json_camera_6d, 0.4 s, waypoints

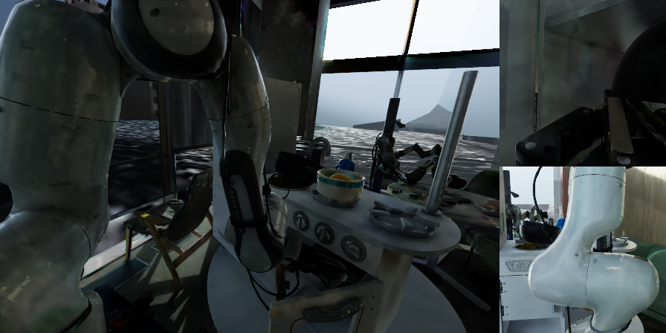R 261 287 532, 92 38 -2, 12 -24 96, 5. Camera 687, 4 -97 -24
{"arm": {"position": [0.261, 0.287, 0.532], "rotation": [-0.367, 0.892, 0.264, 0.116, -0.237, 0.964], "gripper": 0.005}}

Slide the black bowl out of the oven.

{"arm": {"position": [0.259, 0.290, 0.535], "rotation": [-0.377, 0.888, 0.265, 0.115, -0.239, 0.964], "gripper": 0.000}}
